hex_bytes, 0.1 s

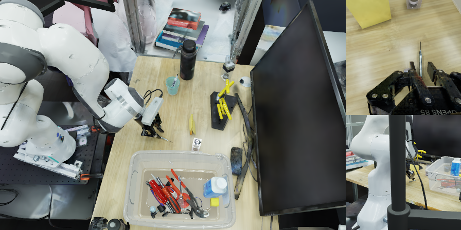R -65 946 449, 53 81 -23, -40 0 -92, 30. Camera 977, 0 86 50, 100 0 0

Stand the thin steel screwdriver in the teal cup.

7E180A810800800800A92
